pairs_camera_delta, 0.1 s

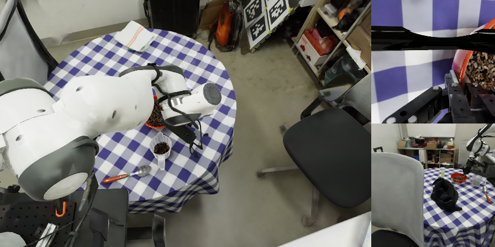R -52 -15 991, -38 21 90, -77 -61 -19, 7. Camera 921, 0 -46 -89

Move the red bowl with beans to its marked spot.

position x=+4 y=+1 z=+4 rotation rx=+0.0 ry=+0.7 rz=-0.4 grip=-7
